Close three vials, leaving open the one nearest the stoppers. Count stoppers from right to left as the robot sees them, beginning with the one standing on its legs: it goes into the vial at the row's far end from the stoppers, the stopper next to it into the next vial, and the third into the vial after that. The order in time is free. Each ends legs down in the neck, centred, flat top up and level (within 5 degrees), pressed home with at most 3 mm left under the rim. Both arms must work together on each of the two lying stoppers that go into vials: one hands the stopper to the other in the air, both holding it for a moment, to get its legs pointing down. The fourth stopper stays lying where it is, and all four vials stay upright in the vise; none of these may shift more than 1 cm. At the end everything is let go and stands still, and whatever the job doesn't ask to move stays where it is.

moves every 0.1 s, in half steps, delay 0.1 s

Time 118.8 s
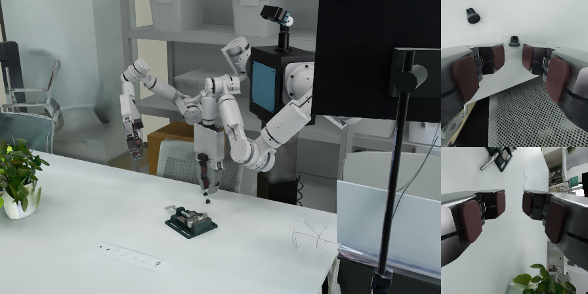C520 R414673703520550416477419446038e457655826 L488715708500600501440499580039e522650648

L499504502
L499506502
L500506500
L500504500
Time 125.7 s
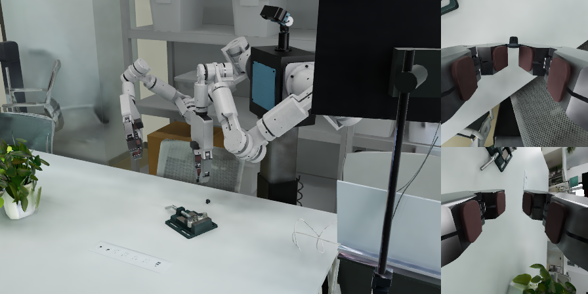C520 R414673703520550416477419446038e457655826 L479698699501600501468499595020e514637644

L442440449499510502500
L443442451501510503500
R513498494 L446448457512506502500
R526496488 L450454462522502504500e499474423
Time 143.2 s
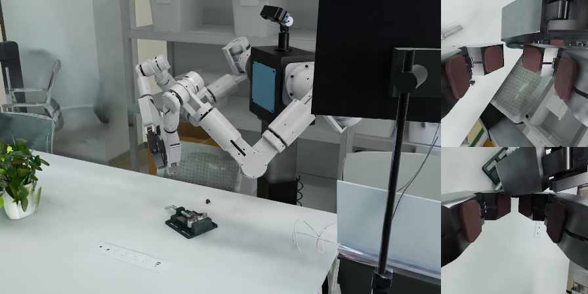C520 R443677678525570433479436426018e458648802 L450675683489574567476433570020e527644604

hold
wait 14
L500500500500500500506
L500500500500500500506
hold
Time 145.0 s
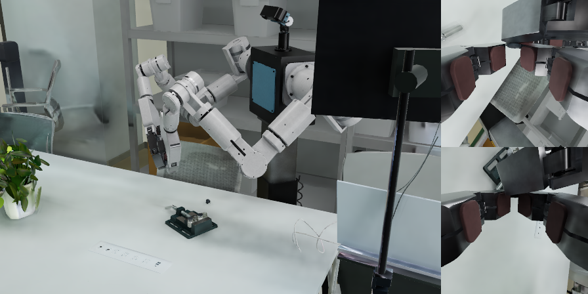C520 R443678679525570433479436426018e458648802 L450675683489574567476433570024e527644604

hold
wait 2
L500500500500500500506
L500500500500500500506
hold
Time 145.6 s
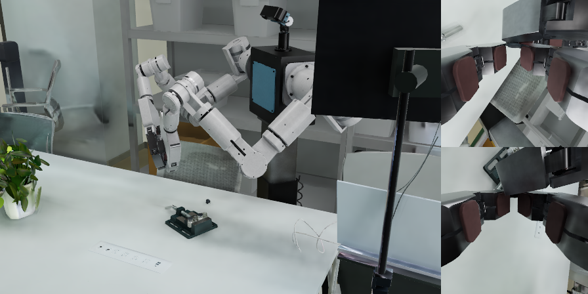C520 R443678679525570433479436426018e458648802 L450675683489574567476433570028e527644604

hold
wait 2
L499498497
L499496497
hold
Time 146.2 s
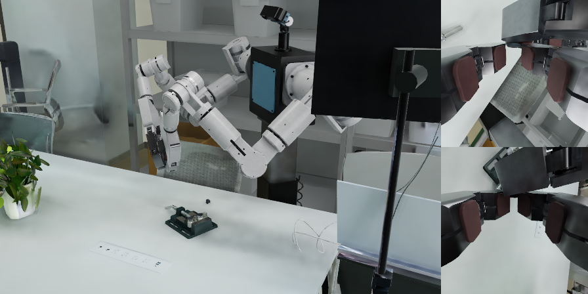C520 R443678679525570433479436426018e458648802 L450675683489574567476433570029e527644604

L501498498
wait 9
L501500498
hold
L501498498
hold
hold
hold
hold
hold
hold
hold
L501500498
L501498498
hold
hold
hold
hold
hold
L501500498500500500494
L500500500500500500494
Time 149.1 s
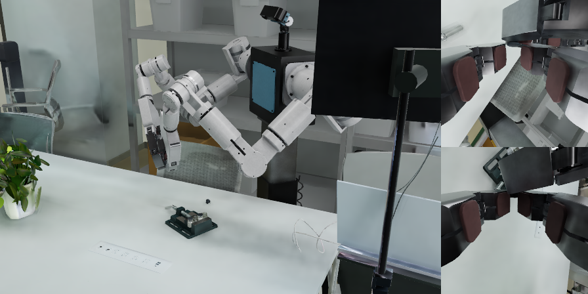C520 R443678678525570433479436426018e458648802 L450674682489573567476433570027e527643603

hold
hold
hold
hold
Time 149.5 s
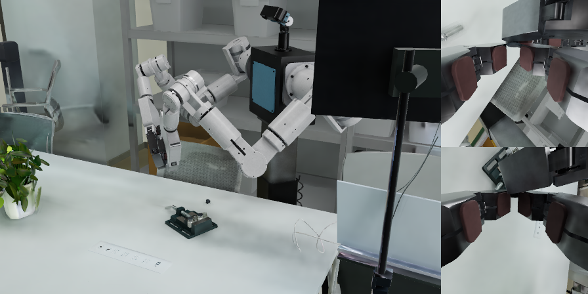C520 R443677678525570433479436426018e458648802 L450674682489573567476433570023e527643603

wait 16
L500500500500500500496
hold
hold
hold
hold
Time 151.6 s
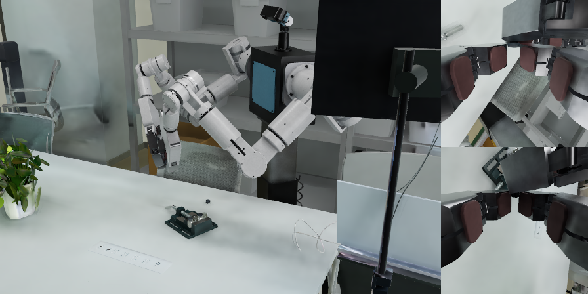C520 R443677678525570433479436426018e458648802 L451674682489573567476433570018e527643603

hold
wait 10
R500500500500500500505
R500500500500500500505
hold
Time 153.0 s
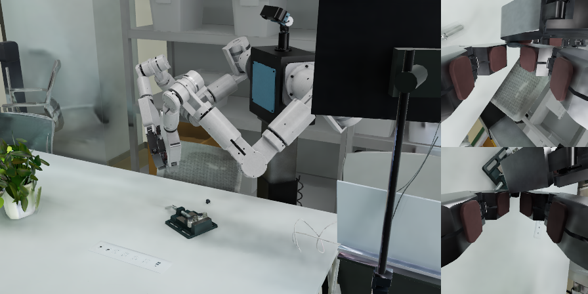C520 R443677678525570433479436426021e458648802 L451674682489573567476433570018e527643603

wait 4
R501498498
R500498500500500500505
R498500499500500500505
R496500499
R496500499
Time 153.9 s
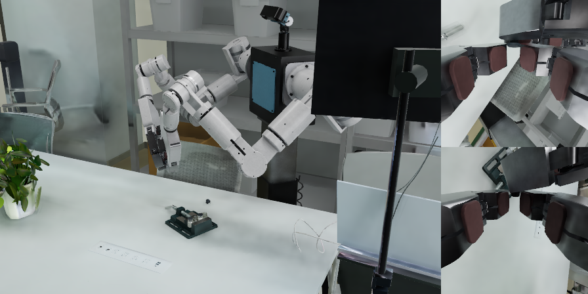C520 R443677678525570433479436426024e458648802 L451674682489573567476433570018e527643603

R496500500
R496500500
hold
hold
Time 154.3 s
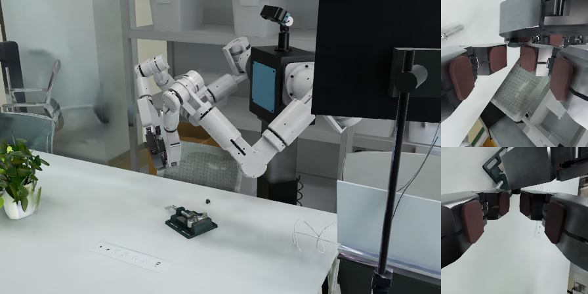C520 R442678678525570433479436426024e458648802 L451674682489573567476433570018e527643603

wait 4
R501498498
R499498497
hold
hold
hold
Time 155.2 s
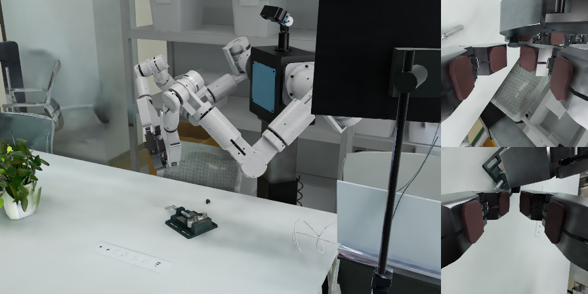C520 R442678678524570433479437426024e458648802 L451674682489573567476433570018e527643603

hold
hold
hold
hold
hold
hold
R503500499
R505498498
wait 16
R498500499500500500496
hold
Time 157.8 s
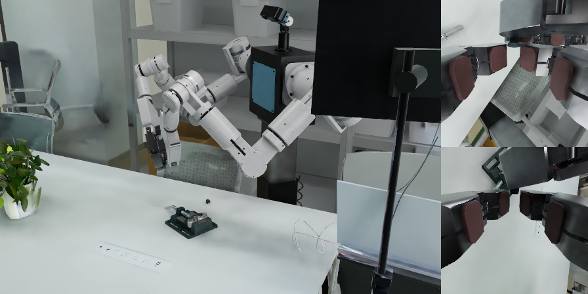C520 R442677678525570433479436426022e458648801 L451674682489573567476433570018e527643603

R500500500500500500505
hold
hold
hold
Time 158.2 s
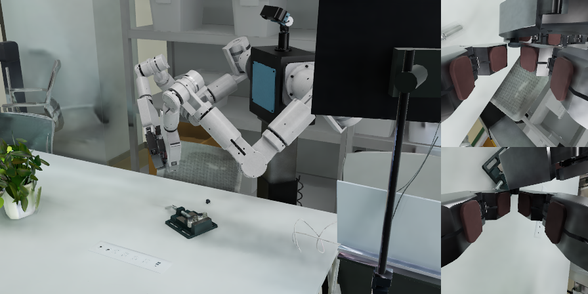C520 R442677678525570433479437426019e458648801 L451674682489573567476432570018e527643603

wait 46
R502500501500500500505
R500500500499500502505
hold
hold
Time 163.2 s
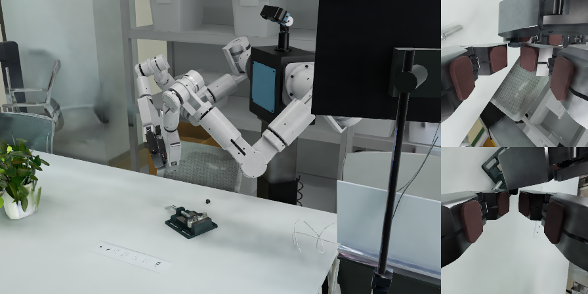C520 R442677678524570433480436426023e458648801 L451674682489573567476432570018e527643603

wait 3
R502500501500500500495
R500500500500500500495
R500500500500500500505
hold
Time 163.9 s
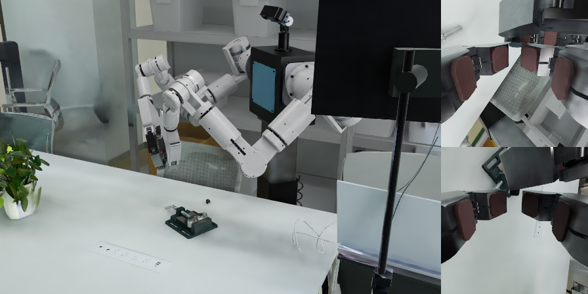C520 R443678678524570433480436426017e458648801 L450673682489573567476432570018e527643603

hold
hold
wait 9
L500500500500500500513
L500500500500500500513
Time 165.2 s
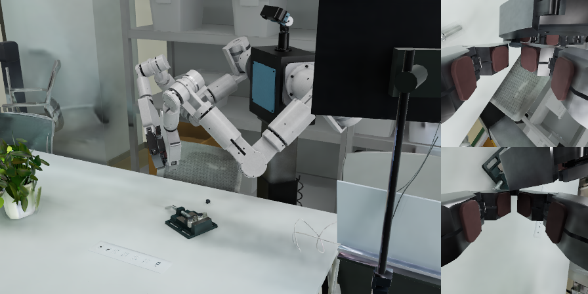C520 R443678678524570433480436426016e458648801 L450673682489573567476432570027e527643603

hold
hold
hold
hold
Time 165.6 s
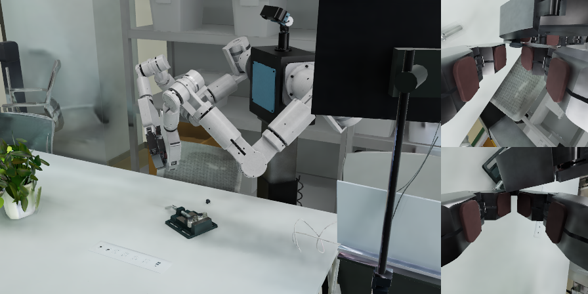C520 R443678678524570433480436426016e458648801 L450673682489573567476432570030e527643603

hold
hold
hold
L500498500500500500509
L500500500500500500509
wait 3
